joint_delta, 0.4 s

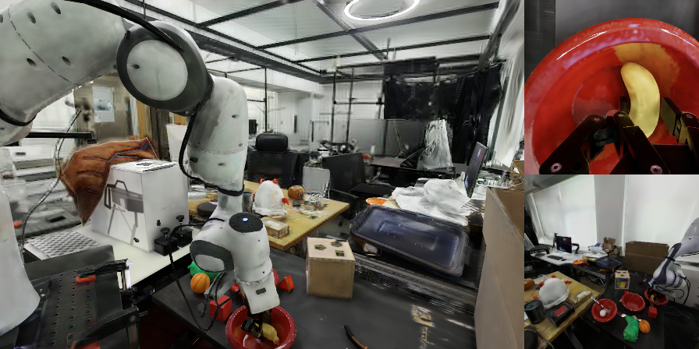R joints -31 61 19 -122 28 194 13, 501 -103 22, 22 11 -97, 87 42 25, 41. Camera 164 -563 564, 57 80 -21, 82 -58 1

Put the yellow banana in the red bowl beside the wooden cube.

R495497500497488495506459
